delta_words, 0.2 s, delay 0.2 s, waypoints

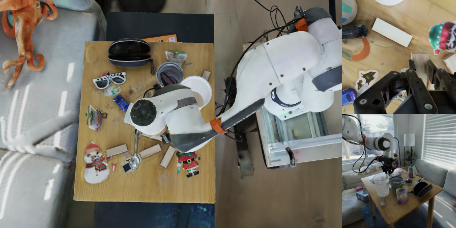R -24 1164 189, 12 99 5, 44 -1 -90, 24. Camera 1235, 0 98 20, 100 0 0

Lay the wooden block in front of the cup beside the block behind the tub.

R left 80 up 10 near 10 tipaway 1 close 24
